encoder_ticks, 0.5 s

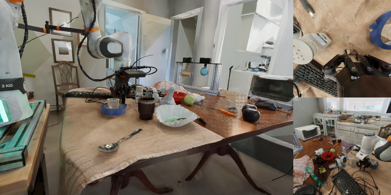R joints 3 16 5 -146 -6 162 -101, 438 80 19, -1 1 -100, -91 -42 0, 29. Camera 197 -658 236, 46 86 -23, 89 -46 6
2086,2234,2109,383,1983,3891,900,29

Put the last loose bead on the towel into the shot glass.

2089,2259,2100,397,1961,3906,915,29
